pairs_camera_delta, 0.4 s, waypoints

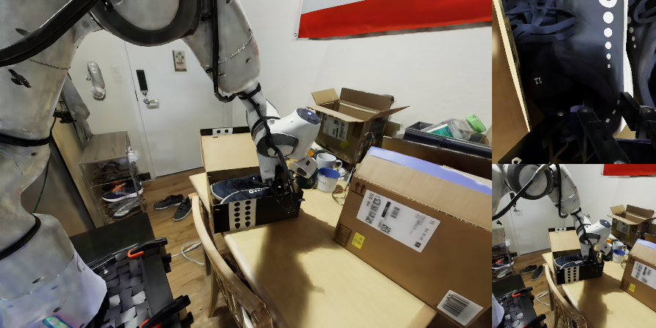R 117 98 759, -14 66 74, -10 -75 65, 31. Camera 539, 3 -88 -48

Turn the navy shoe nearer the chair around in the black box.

position x=-5 y=+1 z=+1 rotation rx=+0.3 ry=-1.4 rz=+0.3 grip=-31
